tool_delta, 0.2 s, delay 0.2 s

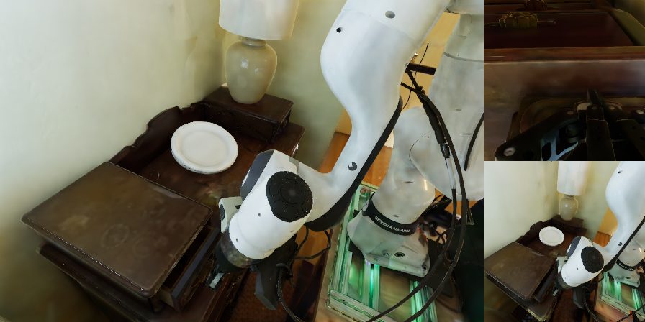R -7 553 255, -27 95 13, -44 0 -90, 0. Camera 604, 6 64 77, 100 -9 0

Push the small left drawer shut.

R463506512500501499501
